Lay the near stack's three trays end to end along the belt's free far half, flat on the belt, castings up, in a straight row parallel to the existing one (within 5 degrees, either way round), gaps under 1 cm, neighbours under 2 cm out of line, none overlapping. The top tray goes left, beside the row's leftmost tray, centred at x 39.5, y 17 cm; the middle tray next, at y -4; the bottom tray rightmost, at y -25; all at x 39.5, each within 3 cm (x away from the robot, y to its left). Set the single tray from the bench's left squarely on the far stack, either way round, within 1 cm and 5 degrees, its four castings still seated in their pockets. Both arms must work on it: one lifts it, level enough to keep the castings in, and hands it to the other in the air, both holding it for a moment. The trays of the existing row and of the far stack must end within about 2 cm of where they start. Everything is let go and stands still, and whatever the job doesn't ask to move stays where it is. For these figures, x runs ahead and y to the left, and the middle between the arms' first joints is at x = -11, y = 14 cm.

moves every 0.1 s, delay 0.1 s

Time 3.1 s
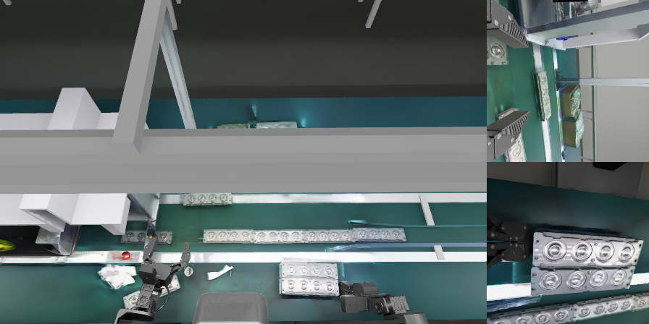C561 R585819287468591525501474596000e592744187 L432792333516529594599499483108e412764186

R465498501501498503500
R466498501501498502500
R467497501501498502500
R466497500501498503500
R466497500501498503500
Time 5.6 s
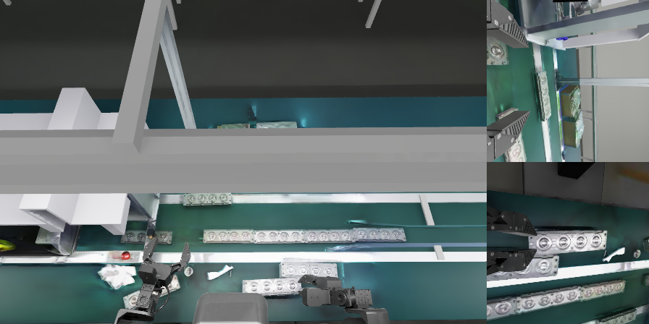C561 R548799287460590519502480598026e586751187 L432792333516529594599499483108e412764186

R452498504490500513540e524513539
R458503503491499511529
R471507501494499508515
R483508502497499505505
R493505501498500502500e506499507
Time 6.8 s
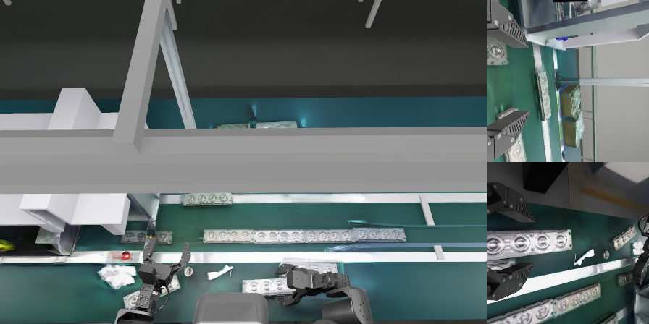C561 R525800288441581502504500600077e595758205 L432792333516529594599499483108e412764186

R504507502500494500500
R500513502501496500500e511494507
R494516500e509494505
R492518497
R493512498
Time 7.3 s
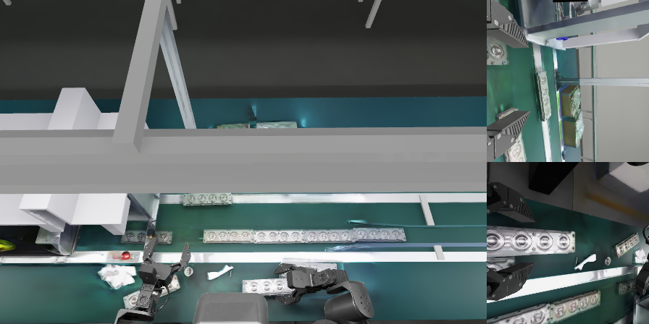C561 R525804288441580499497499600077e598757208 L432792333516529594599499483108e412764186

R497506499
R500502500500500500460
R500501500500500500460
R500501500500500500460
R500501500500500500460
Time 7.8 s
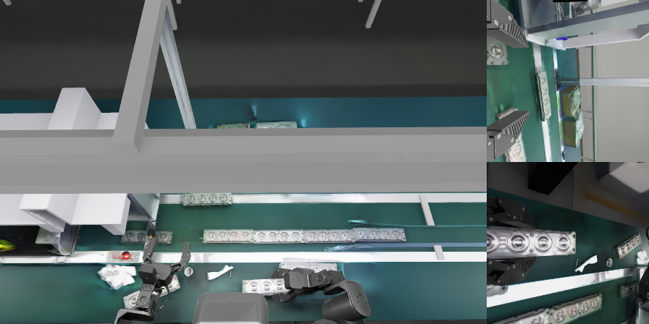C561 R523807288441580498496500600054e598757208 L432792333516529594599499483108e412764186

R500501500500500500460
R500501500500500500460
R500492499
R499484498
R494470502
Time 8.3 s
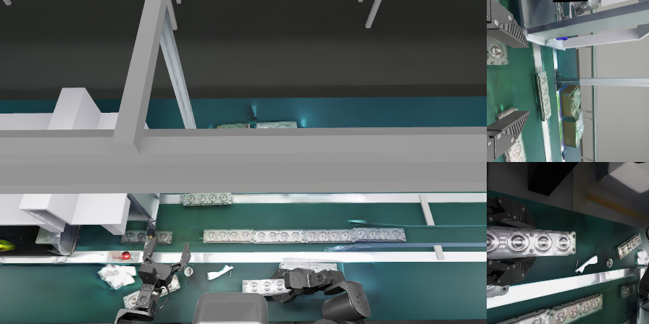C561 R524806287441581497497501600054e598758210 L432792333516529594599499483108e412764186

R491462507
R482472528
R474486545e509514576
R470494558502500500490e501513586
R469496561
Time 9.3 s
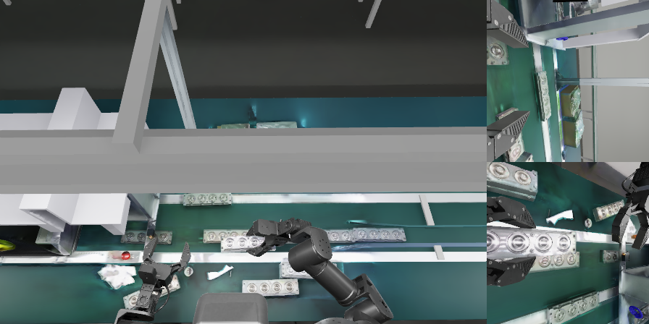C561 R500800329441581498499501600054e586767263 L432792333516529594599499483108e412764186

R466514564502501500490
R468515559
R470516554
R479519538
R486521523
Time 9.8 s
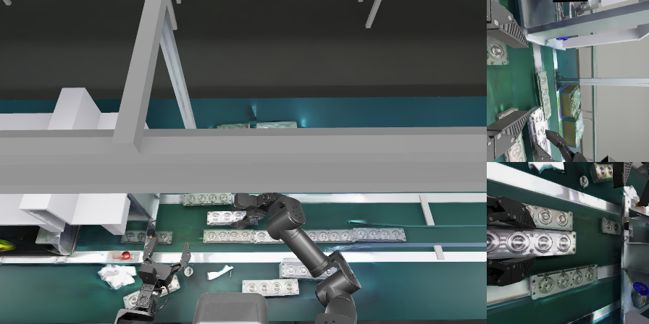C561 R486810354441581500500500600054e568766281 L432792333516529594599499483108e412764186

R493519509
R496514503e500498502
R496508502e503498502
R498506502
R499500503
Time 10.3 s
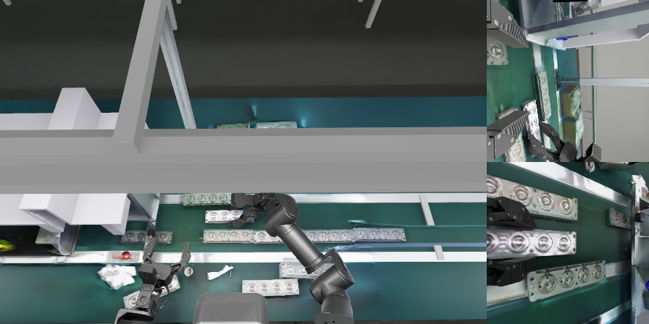C561 R483821359441581499499501600054e564765284 L432792333516529594599499483108e412764186

R499499502
R499499502
R499499502
R499499502
R499499502
R499499502
R499499502
R499499502
R499499502
R499499502
R499499502
R499499502
R499499502501500501514
R499499502501500501513
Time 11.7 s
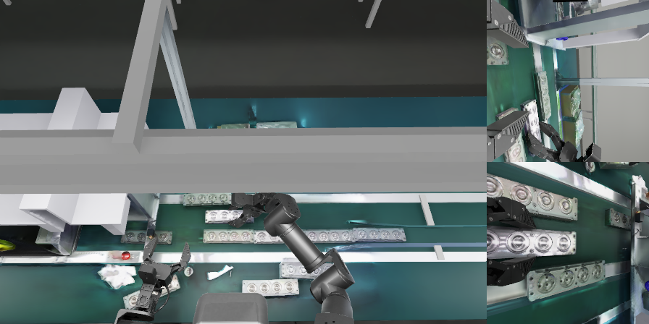C561 R483821360441581499499500600054e564765284 L432792333516529594599499483108e412764186

R501489502500501500511
R504479501
R509466496
R515461489
R523467469501499501500
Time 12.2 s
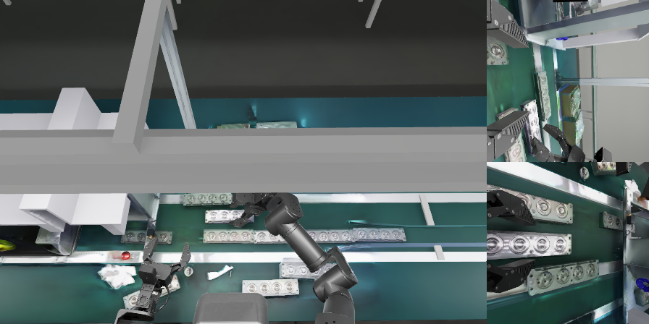C561 R485811358441581499500501600066e568764283 L432792333516529594599499483108e412764186

R529476451
R533482440
R533482438500499500500
R533487438500498500512
R533493436500499500512
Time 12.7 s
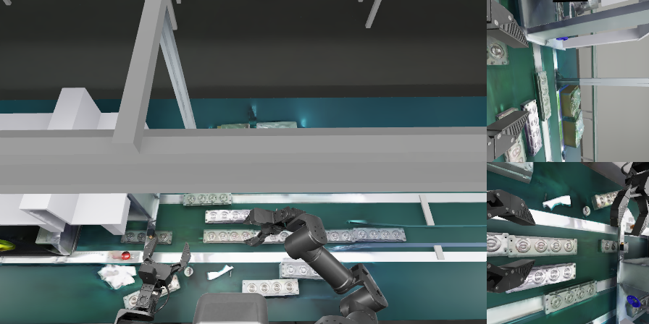C561 R498800336440580499499500600066e585765269 L432792333516529594599499483108e412764186

R533499436499500499510
R532502437
R529503440499499500500
R527504442
R524512450
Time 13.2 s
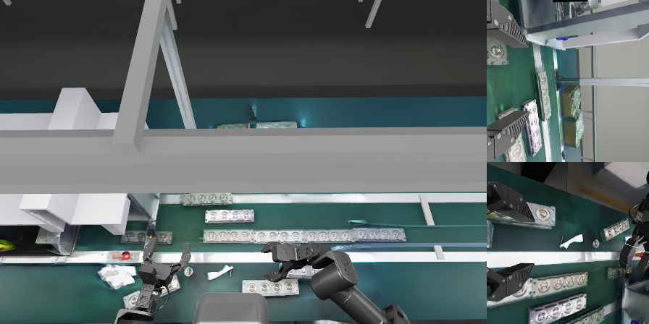C561 R514798306440580499497499600078e603759239 L432792333516529594599499483108e412764186

R521519455e507474440
R514520469e503480459
R507519480
R503511493
R501504497
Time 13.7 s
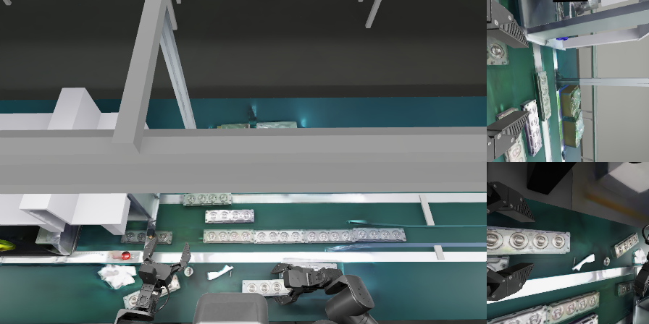C561 R523805288440580498497500600078e607750215 L432792333516529594599499483108e412764186

hold
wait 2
R497505501
R495510501
R492515499
R490517499
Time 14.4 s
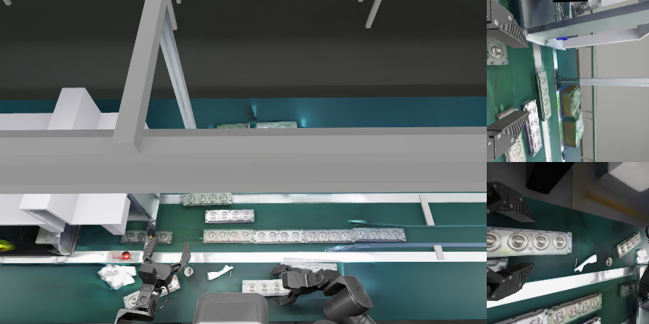C561 R522808288440580498497500600078e606750214 L432792333516529594599499483108e412764186

R493512499
R496506499
R499503500501500499460
R499501500501500499460
R499500499500499500460
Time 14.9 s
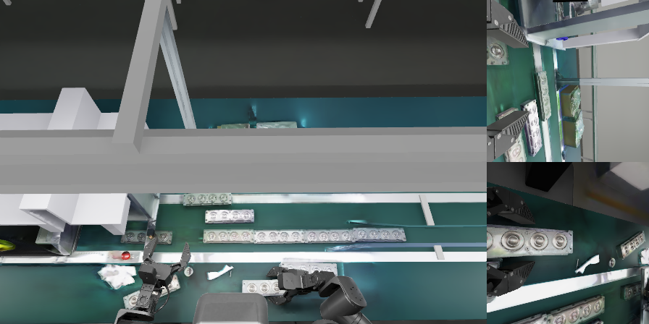C561 R519813288441581499497499600071e606752216 L432792333516529594599499483108e412764186

R500500500500500500460
R500500500500500500460
R500500500500500500460
R500492499
R499483499
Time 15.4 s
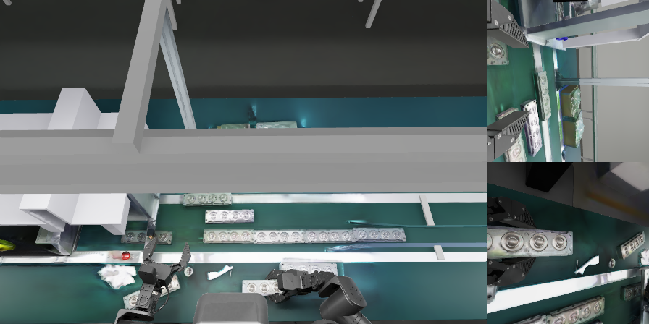C561 R519813288441581499497500600054e606752216 L432792333516529594599499483108e412764186

R497466498
R496454498
R499459513
R503469528
R510484550
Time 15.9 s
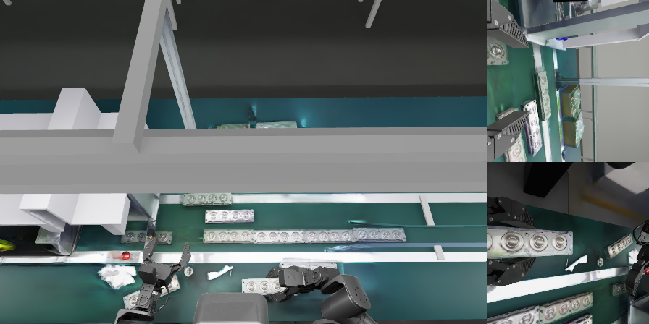C561 R519799287441581497497502600054e607752219 L432792333516529594599499483108e412764186

R513494563
R516498570
R515498569502501500490
R515504570
R514509569
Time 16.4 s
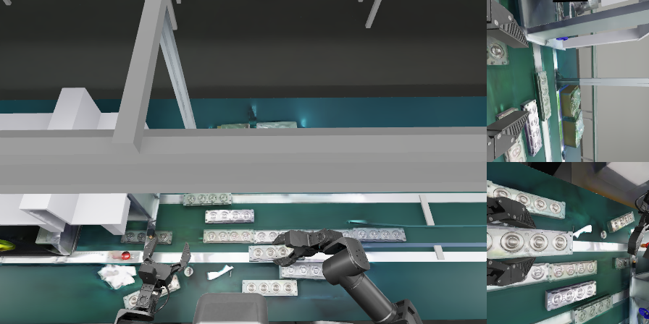C561 R526798319441581498498501600054e605755245 L432792333516529594599499483108e412764186

R514514569
R514516569
R512518564
R510518559
R503520540
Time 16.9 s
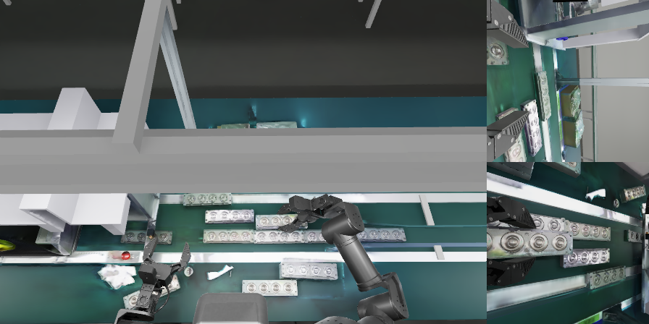C561 R533808352442581499498500600054e596758266 L432792333516529594599499483108e412764186

R497521525
R494520510
R494515504e496500504
R496509502e500499502
R498505501
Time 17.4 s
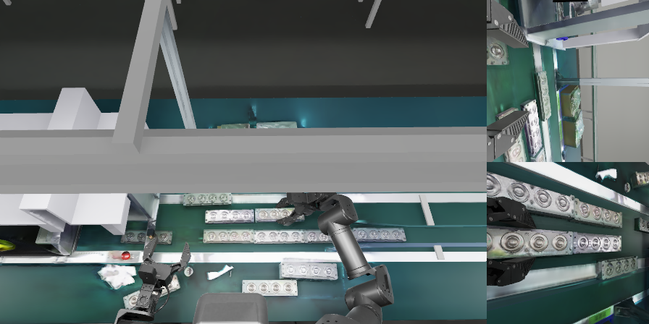C561 R533819360441581499499500600054e589759274 L432792333516529594599499483108e412764186

R499500503
R499498502
R498498501
R498498501
R498498501
R498498501
R498498501
R499498501
R499498501
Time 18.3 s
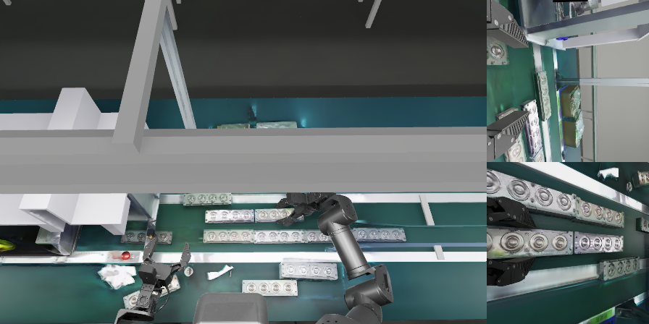C561 R533821361441581499498500600054e589759274 L432792333516529594599499483108e412764186

hold
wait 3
R500499500500501500517 L497500492498504502470
R500499500500501500517 L494499484495507504470
R503491500500501500515 L486498468491514509474e454460488
R506487498499501499506 L482496456488521511487e446445485
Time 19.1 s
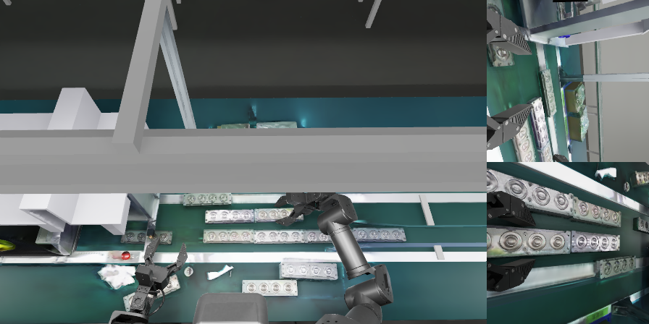C561 R532818361441580500499499600066e589758274 L431792328523534591597501475085e407759184

R505474493 L477498450486523514500
R503466488 L475497449486522515500
R492470469 L473499451486523515500
R482479452 L472502453485523515500
R475485438499500498500 L465509460485523515500
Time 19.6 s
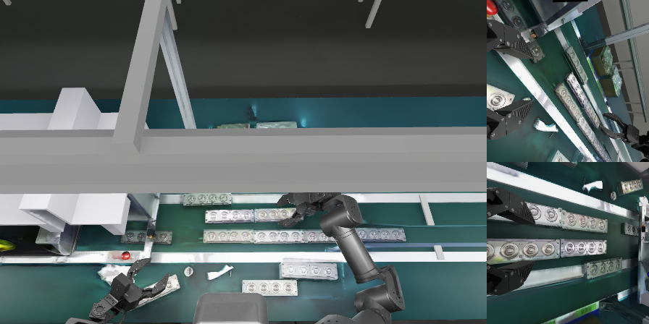C561 R530804353441581501500499600069e596756269 L422791302546562563576509436078e387733179

R475486436 L460515465485523514500
R479491433499500498508 L459519469486522513500
R485497432499500498508 L461520470487521513500
R491503428499500498507 L474528479490515509500
R495507427 L486536489494509505500
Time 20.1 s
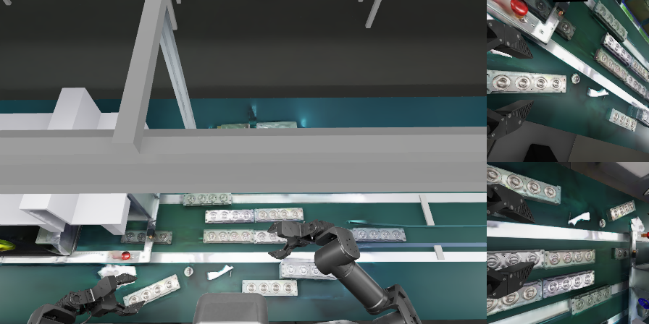C561 R520798322443582502500498600076e604756250 L405800284548584525543503410078e374719188

R497511429 L497534494497504502500
R498514432 L502527497
R500523447498501498500 L503514499
R500531459497501498500 L501504500
R500529475
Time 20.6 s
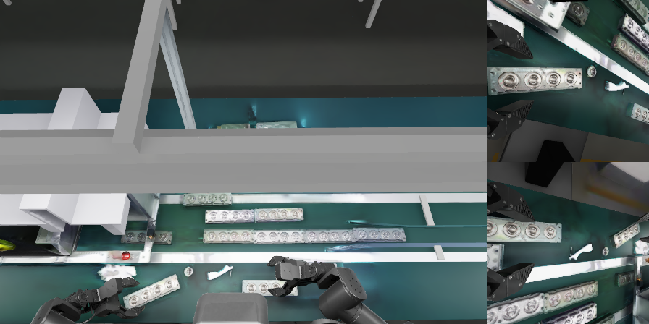C561 R519804294444583503501498600078e609751226 L404812282546587519538500407078e369720194

R501525486
R502515494
R501506495
R500502497
R500502498
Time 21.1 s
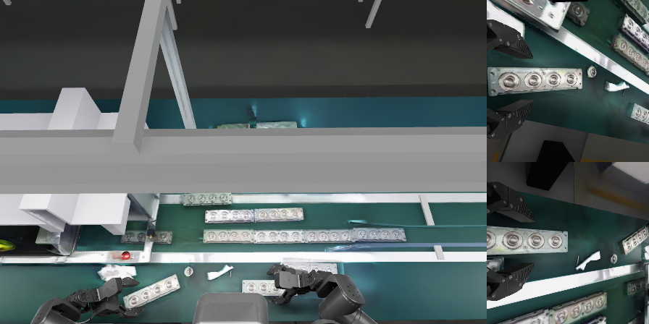C561 R519811289444583501501500600078e609749221 L404812282546587519538500407078e369720194

R500502498
R501502498
hold
hold
hold
hold
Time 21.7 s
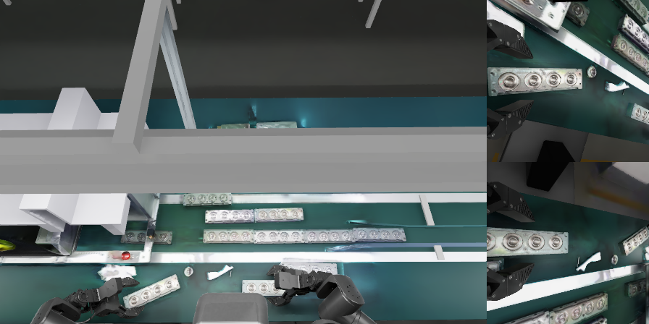C561 R519811289445583501501500600078e609749221 L404812282546587519538500407078e369720194

R498506500 L502506500
R495511500 L505512501
R492516499 L507516500499499500500
R490518499 L507518500
R493513499 L505512500
R496506499 L502506499500499499500
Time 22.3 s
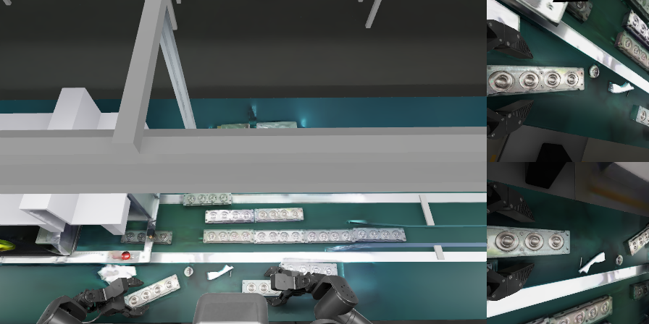C561 R517818289445583501502500600078e608752222 L406818283546587519538500408078e367722197

R498502500500499500460 L500503500500499500460
R499501500500499500460 L500501499500499500460
R499500500500500500460 L500500500500500500460
R500500500501500500460 L501500500500500500460
R500500500500500500460 L501499500500500500460
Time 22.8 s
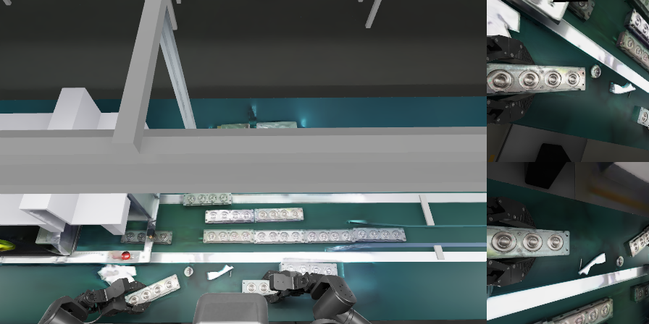C561 R516819288445583501501500600054e607752222 L406819283546587520539500408054e367722197

R500500500500500500460 L501499500500500500460
hold
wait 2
R499492500 L501491500
R499483500 L500483500
R497465499 L505475502501501500490
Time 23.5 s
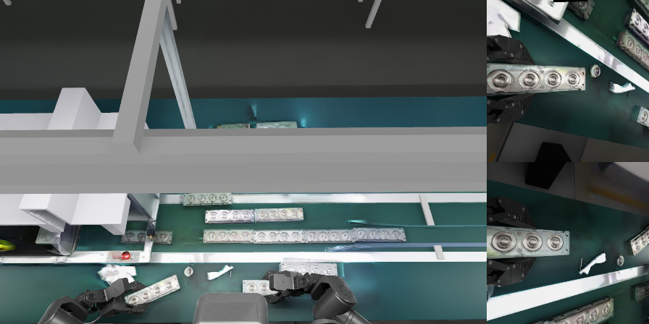C561 R516818288445584501502501600054e607752223 L407817282546587519539499408054e367722197

R497453499 L509472503501503500490
R498450503 L524477504501508499490
R502454507 L535485505501511499490
R517469523 L544489504500514499490
R531482537 L546490504500514499490
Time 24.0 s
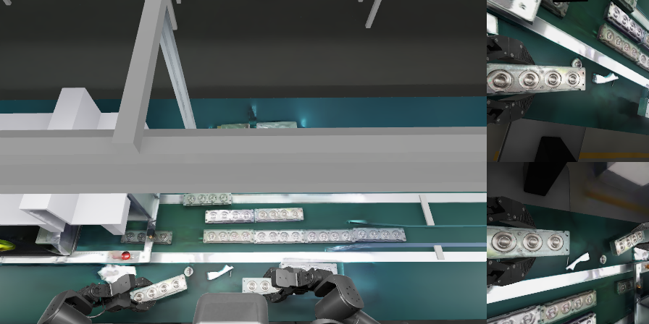C561 R516800287445584499502502600054e609752226 L415808283547587515531500405054e367720198

R543494549 L546490504501514498490
R546497552502500500490 L545490503501514498490
R549499553 L544491505500512499490
R549499553 L544491507501511499490
R549500553 L543492510501509499490
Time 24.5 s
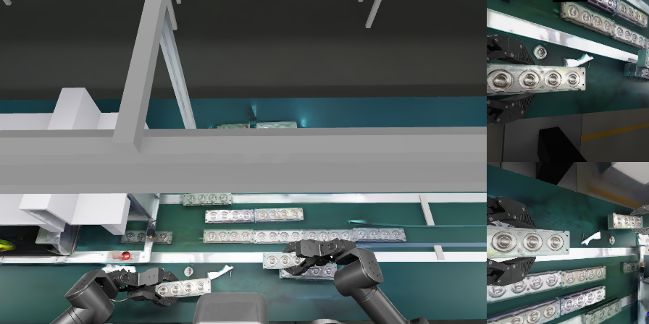C561 R535797309444583499500500600054e610750231 L437804286551586503509499400054e358722218

R548501552 L542493512500506500490
R548506551e506487535 L541494515501504500490
R547511552e502489539 L540494516
R547512550500500500490 L538495518
R543511548 L538495521
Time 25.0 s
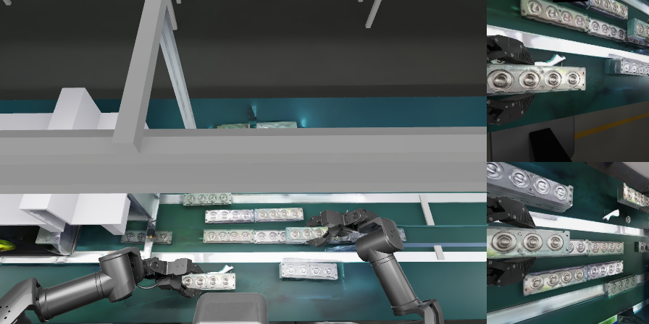C561 R559801334445583500500500600054e612746247 L459801291553585499500499400054e357716253

R538509546 L538495522
R536507544e485496547 L540495521
R530508539e484491546 L533495517
R525508534501500500490 L525495514
R513514524 L513497509
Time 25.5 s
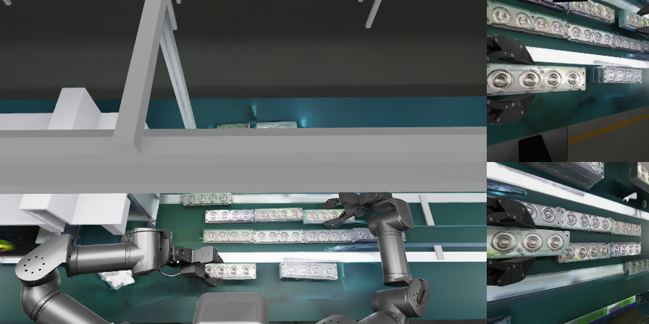C561 R580810356445584499499501600054e603747270 L478800300552586499499499400054e370708282

R505516518 L506497506
R500517510 L502498503
R497514506 L502498503
R496509503 L502498503
R497505503 L502498502
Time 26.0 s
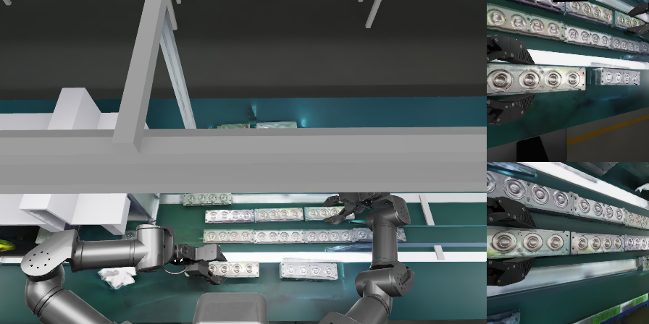C561 R582819361445584499499500600054e595746282 L480799302552586499499499400054e372708285

R499500503
R499498503e502495502
R499498502
R499499502
R499499502
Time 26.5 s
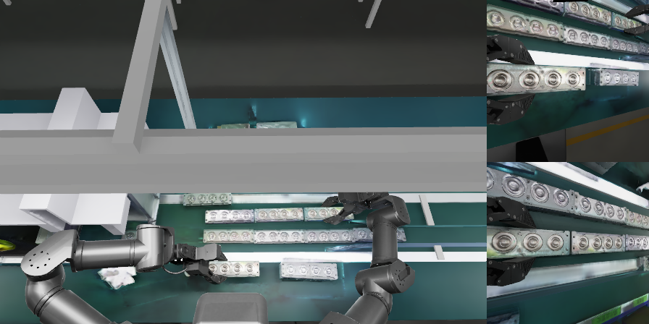C561 R582821362445583499499500600054e594745283 L481799302552585499499500400054e373708285

R499498502
R499498502
R499498501
R499499501
hold
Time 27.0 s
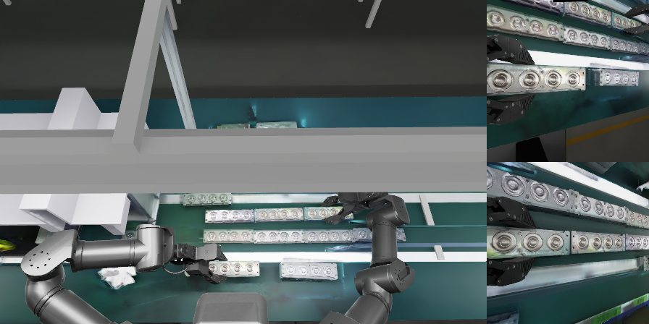C561 R582821362445584499499500600054e594745283 L481799302552585499499500400054e373708285

hold
hold
R500499500500500500517
R500499500500500500517
R502489500500500500515
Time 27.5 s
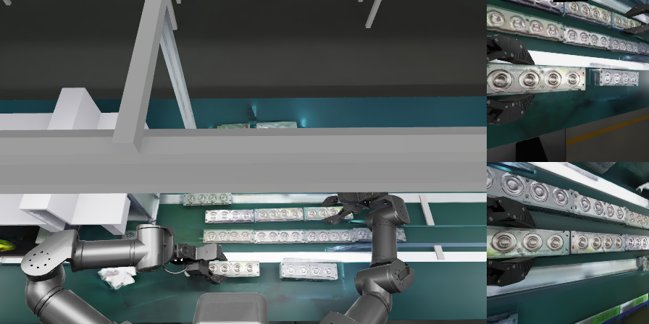C561 R582821362445583499499500600054e594745283 L481799302552585499499500400054e373708285

R505482498500500500506
R499472498
R492468496
R469474493
R450483490499499500500e519495476
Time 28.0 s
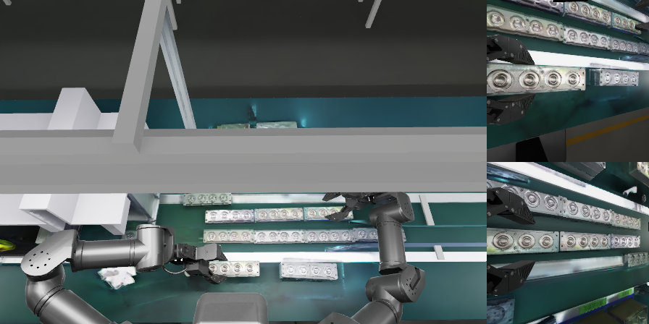C561 R580809363444583501500499600069e600743277 L481799302552585499499500400054e373708285

R436488486e514496481
R436490484499499500500
R432489483
R433489483
R436488478499498501500
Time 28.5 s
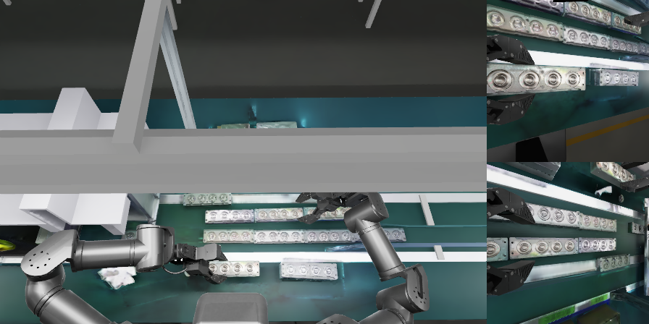C561 R551800358443582501501499600069e606743270 L481799302552585499499500400054e373708285

R438489473499499502500
R445490465500499502508
R449490458500499501508e496514490
R456491450499499501507e498514485
R458491445
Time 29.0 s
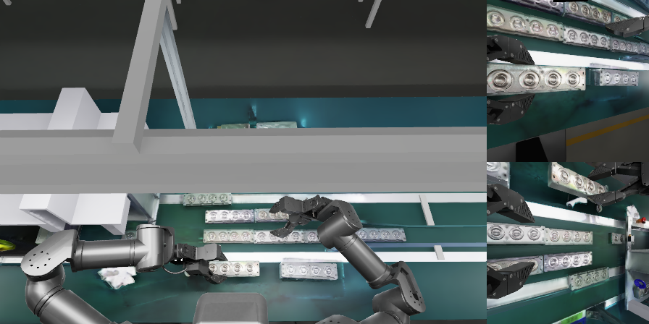C561 R523793344442581501501499600075e604747268 L481799302552585499499500400054e373708285

R464493439500499502500
R467493435
R470495437
R471494442499500501500
R478495458
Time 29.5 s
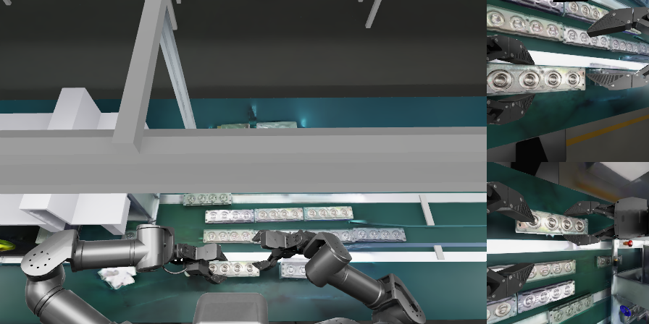C561 R506789315440580501501499600078e604752260 L481799302552585499499500400054e373708285

R485496472
R493499487
R497501493
R500502497
R500502498
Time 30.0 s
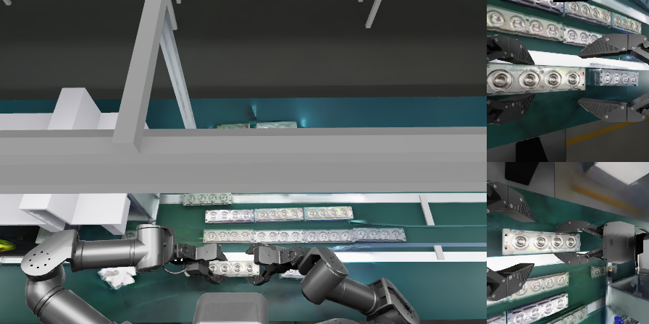C561 R499787303439579501501500600078e601756258 L481799302552585499499500400054e373708285

hold
hold
R496507499
R491513500500499501500
R486519499
R484524499
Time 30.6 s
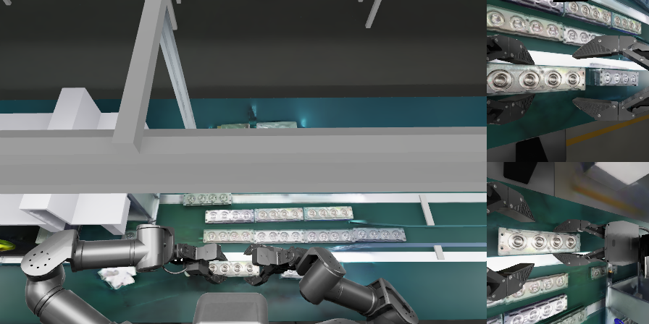C561 R497790303438579501501499600078e601757258 L481799302552585499499500400054e373708285

R484522497
R486518498
R491510499
R495505499
R498501501500500500460
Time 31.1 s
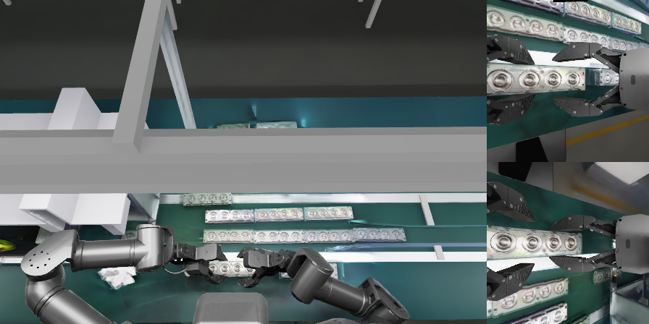C561 R491798302438579500500500600078e598760258 L481799302552585499499500400054e373708285

R499500500500500500460
R499500500500500500460
R500501500500500500460
R500501500500500500460e502497503
R499500500500500500460
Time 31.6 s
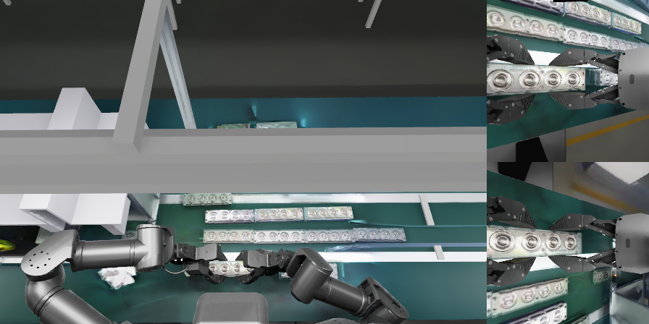C561 R491798302438579501500500600054e597760258 L481799302552585499499500400054e373708285

R500500499
hold
hold
hold
hold
hold
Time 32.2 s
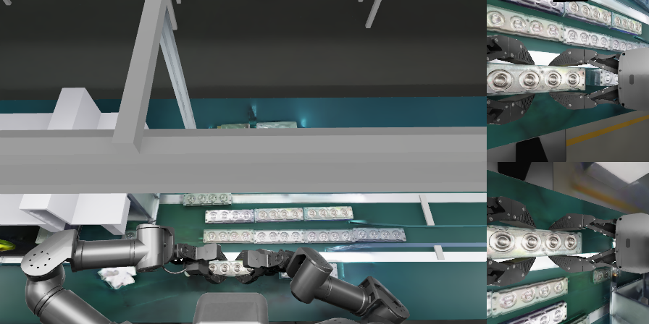C561 R491799303438579501501500600054e598760259 L481799302552585500499500400054e373708285

hold
L500500500500500500522
L500500500500500500522
L494492501500499501519
R500498504 L487487499499499502508
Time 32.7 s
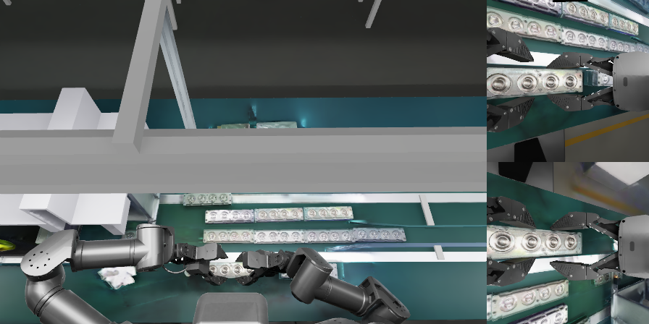C561 R491799301438579499500501600054e599759258 L481798302553585500499500400070e372707284

R512498504 L483476497
R524497503 L479471493
R541499500 L483476492
R550499499500501501490 L488483492
R553501500 L493493494
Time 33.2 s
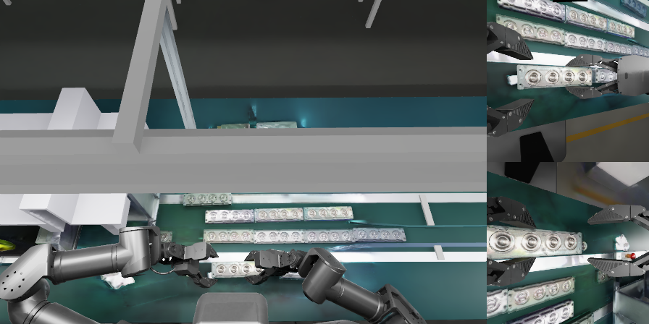C561 R499798302438578500500500600054e605754252 L474787300552585500500500400074e366704275

R552502500 L496499498
R550501498 L497502499
R550501498500502500490 L497503499
R553502496 L498503499
R557503497 L498503499
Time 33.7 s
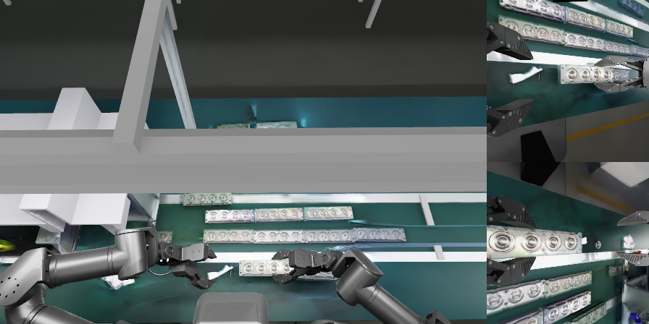C561 R527797302437577501500499600054e618735231 L473784299552585500500500400074e364704273

R560501499 L498502499
R561500500500503501490 L499502499
R557501501500503501490
R553503501
R535507502
